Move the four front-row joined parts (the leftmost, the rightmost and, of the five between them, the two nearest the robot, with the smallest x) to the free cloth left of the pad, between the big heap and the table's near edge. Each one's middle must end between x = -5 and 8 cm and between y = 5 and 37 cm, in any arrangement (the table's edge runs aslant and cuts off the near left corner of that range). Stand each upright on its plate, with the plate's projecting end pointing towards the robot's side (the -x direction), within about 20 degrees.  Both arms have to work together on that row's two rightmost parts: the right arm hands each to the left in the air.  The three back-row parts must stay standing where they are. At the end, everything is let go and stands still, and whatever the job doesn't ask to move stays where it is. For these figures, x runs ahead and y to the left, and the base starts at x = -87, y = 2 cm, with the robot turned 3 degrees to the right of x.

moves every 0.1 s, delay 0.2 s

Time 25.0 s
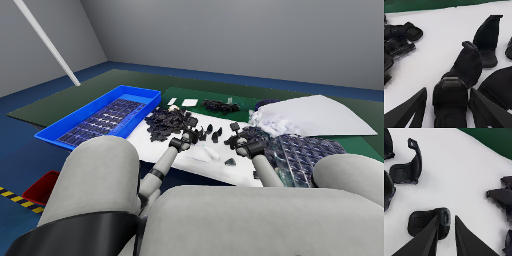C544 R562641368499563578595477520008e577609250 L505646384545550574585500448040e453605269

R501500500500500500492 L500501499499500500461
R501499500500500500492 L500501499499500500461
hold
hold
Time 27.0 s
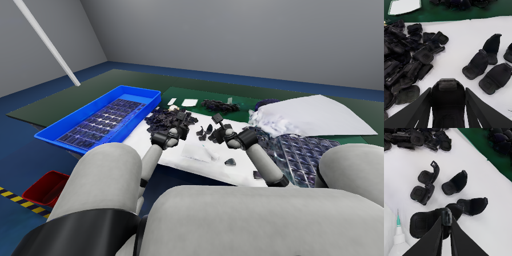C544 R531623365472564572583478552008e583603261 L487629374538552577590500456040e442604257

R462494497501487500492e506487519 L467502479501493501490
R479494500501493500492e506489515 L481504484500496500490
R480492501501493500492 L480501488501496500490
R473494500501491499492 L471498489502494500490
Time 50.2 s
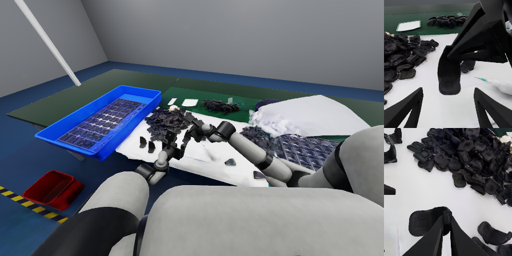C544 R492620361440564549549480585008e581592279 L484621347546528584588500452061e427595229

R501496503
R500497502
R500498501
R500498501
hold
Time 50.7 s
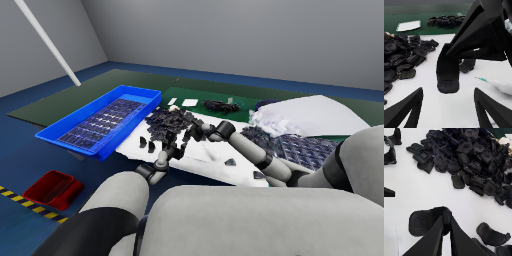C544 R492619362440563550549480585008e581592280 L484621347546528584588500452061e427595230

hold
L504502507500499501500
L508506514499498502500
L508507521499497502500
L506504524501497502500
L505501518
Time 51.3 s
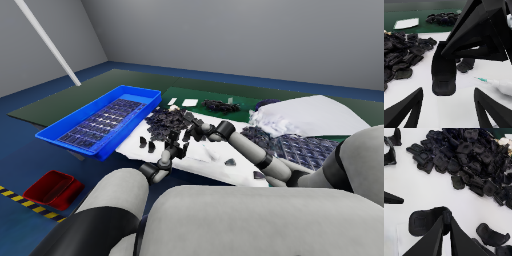C544 R492619362440563550549480585008e581592280 L487624351544531584588500453061e429597233

L504501515
L503502513500498500500
L504502512
L503500510
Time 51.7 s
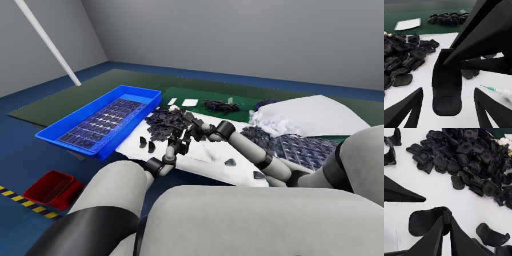C544 R492619362441563550549480585008e581592280 L490626357543531585589501455061e432600239

L502501508
L502502507
L503501508e510506504
L504500508e511506504
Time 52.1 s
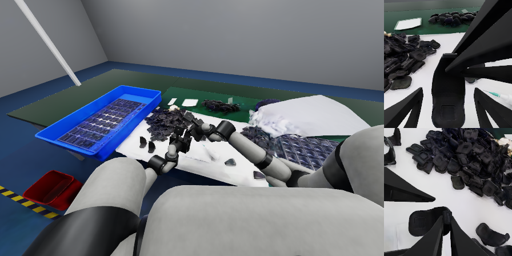C544 R492619362441563550549480585008e581592280 L491626359542531585590501456061e434601241

L504500506
L502500503
L502500501
L502500501500501501460
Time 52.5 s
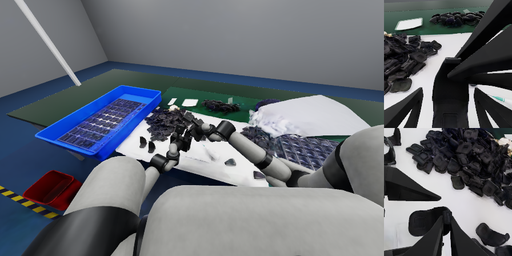C544 R492619362441563550549480585008e581592280 L491627362541530586590501457061e436603242

L502500501500501501460
L502500500500501500460
L500500500500500500460
L500500500500500500460
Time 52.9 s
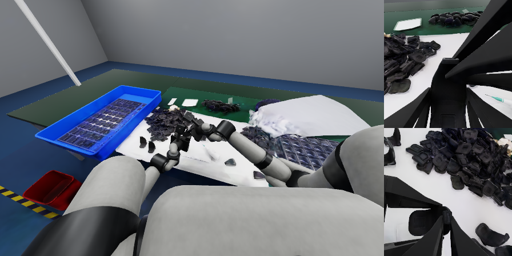C544 R492619362440563550549480585008e581592280 L491627362542530586590502456042e436603243

L500500500500500500460
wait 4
R500499499500500499514
R500499499500500499511
R500499500500500500508
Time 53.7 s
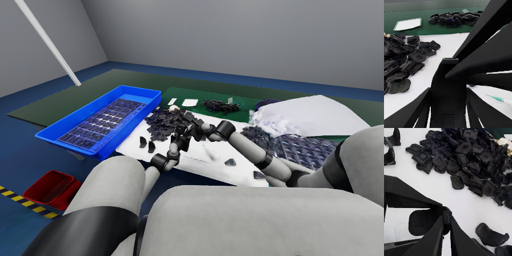C544 R492619362441563550549480585009e581592280 L492627362542530586590502456042e436603243

L501496500
L501496500
L500497500
R507493494 L500498500
R514486488 L500498500
R524489491500508499500 L488500499500496500490
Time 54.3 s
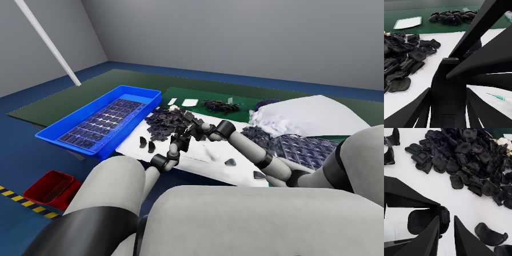C544 R493617361440563550549479585017e582592279 L491628362541531586590502456042e436603242

R531497496500515499500 L477502497499492500490
R524505499499515500505 L466505495498488500490
R517510502499513499505 L465508492497488500490
R514509505500513499500 L464510491497488500490e514506478
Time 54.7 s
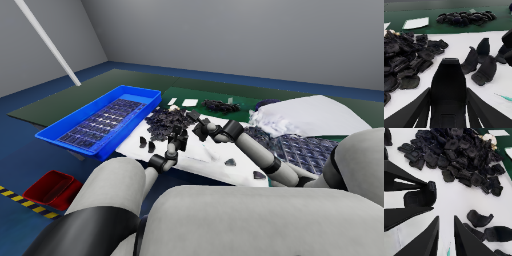C544 R502614359448563559560478577019e583595274 L484627362534530589593501464042e437604239

R512507506500513500500 L465509491497488500490e519508478
R513507507500514500500 L466510491497487499490
R513507507500513500500 L465508492498487499490
R508505503500508500500 L477505495498492499490
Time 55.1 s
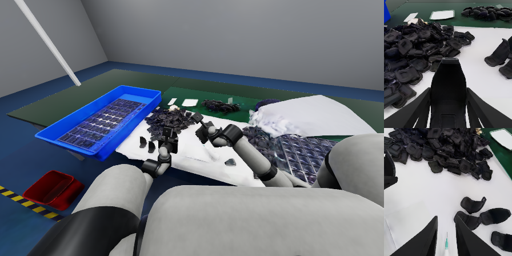C544 R506617360460563567573478565021e579600270 L469630359518533592598501480042e441605233

R510506504500509500507 L481510495498494499490e517506491
R513507506500513500507 L474515495498492499490e522507491
R514508506500513499500 L471519494498491500490
R512508505500512499500 L482524495498495500490
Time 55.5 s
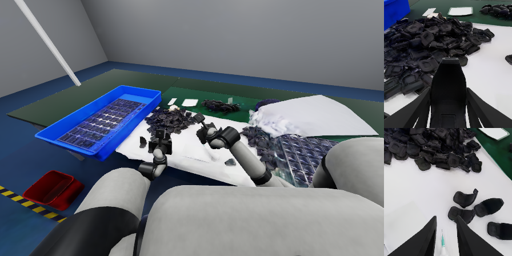C544 R510620362470563572581478554027e573604266 L458632358507534594600501493042e445607229

R513507506500513500500e473512486 L490523497
R512507505500512500500e471511485 L493521498e511503498
R505507501498507501500 L495516498e512503498
R506507502498507501506 L497512498
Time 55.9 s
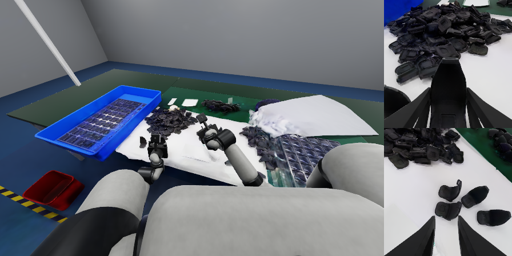C544 R515622364484562577589475539027e565608263 L453642357503536593600501496042e449608228

R511506504500509500506 L498511499
R511506503500510500500e475505488 L499510499
R508505503500508500500e473505488 L499507500
R503504502499505502500 L500505500
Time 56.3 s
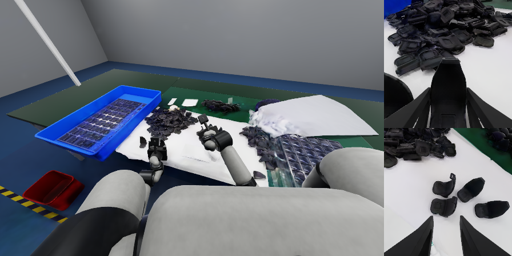C544 R518625365492562578592475529032e558610260 L451646357502536593600501498042e451609228

R504505502499505501500 L501503500
R507504503500506500500 Le507501499
R508503503500507500500e479501492 Le508501499
R506502502500504500500e484500493
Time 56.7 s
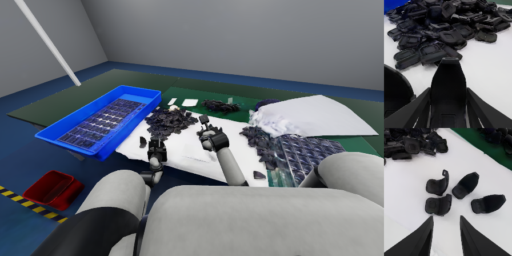C544 R519626366497563578594477523032e551611257 L452647357502536593600501497042e452609228

R499502500
hold
hold
hold
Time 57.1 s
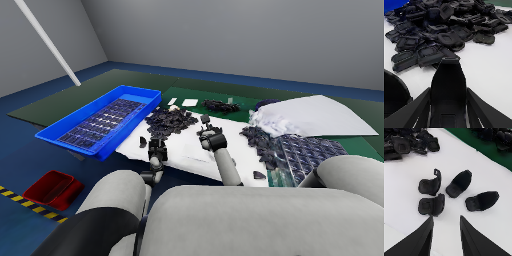C544 R521626366501563578595475519032e547611256 L452647357503536593600500497042e453610228

hold
hold
hold
hold
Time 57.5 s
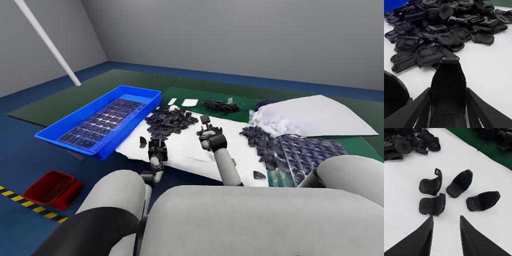C544 R521627366500563578595476519032e547611256 L452647357503536593600501497042e453610228

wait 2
R500509507 L500500499500500500517
R501509507e499499502 L500500499500500500517e501499499
R501515510 L500500499500500500516
R499517517 L500492490
R500526522 L500485480
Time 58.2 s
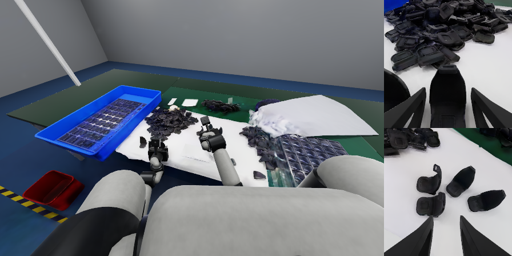C544 R521631369500563578595476519032e546611257 L452647357503536593600501497057e454610226

R498516518 L501479474
R498505513 L502481474
R498500510 L502483478
R499500509 L502487483
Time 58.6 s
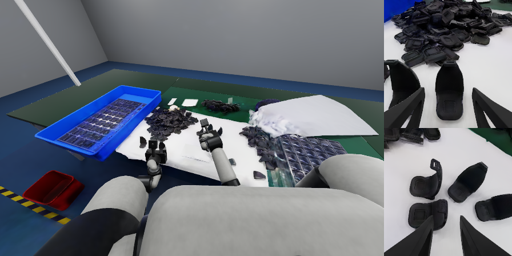C544 R522640375500564577595476519032e544611260 L451640348502535594600501497057e454608219

R499501505 L501492489
R499498503 L501492492
R499496503 L501491492e493493492
R499496502 L501490493e493493493
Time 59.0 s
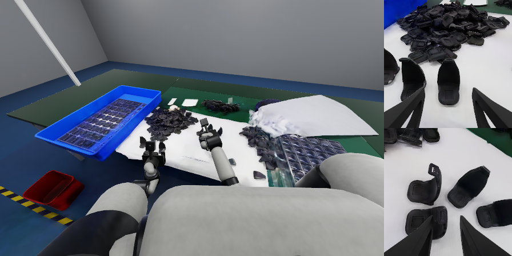C544 R522642377500563577595476519032e544610261 L451636343502536593600501497057e454605213

R499496502 L501493494
R500496502 L500494494
R500497501 L500493494
R500498500 L500493495
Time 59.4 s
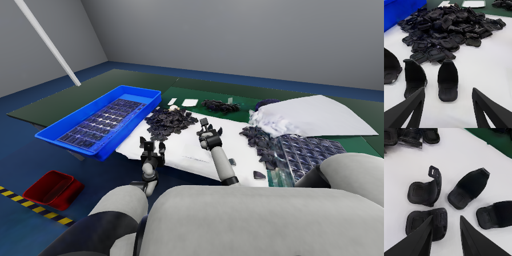C544 R522641377500563578595476519032e544610262 L452633341503536593600500496057e449603212

L502492496
R500499500500500500468 L502495498
R500500500500500500468 L501497499
R500500500500500500482 L500498500
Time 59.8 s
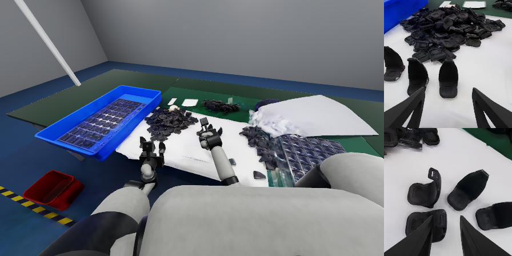C544 R522641378500563578595476519018e544610262 L452632339503537593600501496057e438597212

R501501499500501499492 L500498500
R501500499500501499492 L500497500e504501499
R501500499500500500492 L500497500
L500498500
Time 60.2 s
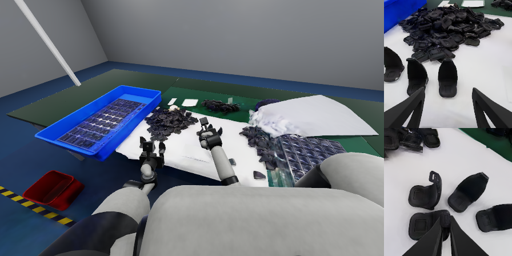C544 R521640378500562578595476519008e544610262 L451632339503537593600501497057e436596213

L501498500e504501499
Le505501499
hold
hold
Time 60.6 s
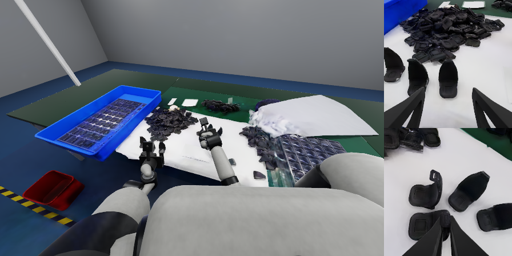C544 R521641378500563578595476519008e544610261 L452631339503536593600501497057e436596213

hold
R502489494
R504479488
R500460491
R496448495
R487453498501492500492
R478464498502485500492
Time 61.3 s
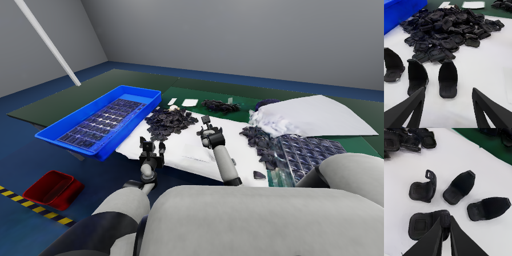C544 R523629373501564577595477519008e547610261 L451631339503536593600501497057e436596213

R474488493500481500492
R472500492500480500492e523497504
R471502493500479500492
R470499494501479500492
